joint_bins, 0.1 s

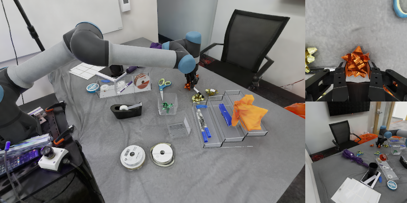R joints -201 -20 35 -108 -90 175, 877 -199 27, 5 -1 -100, 28 96 0, 36. Camera 273 -731 613, 39 63 -67, 82 -57 -6

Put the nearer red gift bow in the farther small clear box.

128 128 128 128 128 128 0
